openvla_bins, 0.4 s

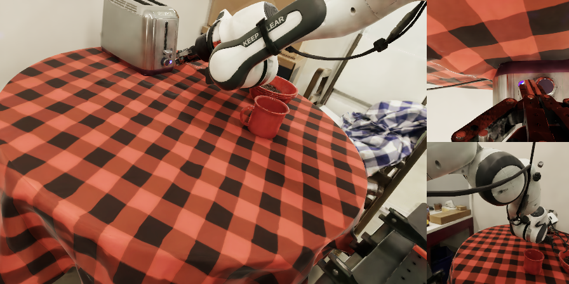R -104 -246 836, -69 9 72, -67 28 -69, 0. Camera 349, 24 -80 -55

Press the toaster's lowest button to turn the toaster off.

124 129 134 128 128 128 0
